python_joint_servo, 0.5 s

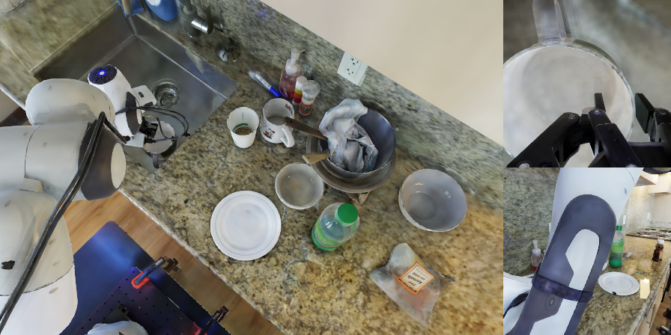R joints 36 52 8 -102 -15 153 23, 450 441 -103, 0 0 -100, -50 86 -1, 36. Camera 281 -167 933, 28 23 -93, 64 -77 0
arm.servo_j([0.624, 0.911, 0.144, -1.782, -0.259, 2.671, 0.396])
arm.gripper.move(0.036)

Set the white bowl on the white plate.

arm.servo_j([0.623, 0.905, 0.144, -1.794, -0.258, 2.672, 0.396])
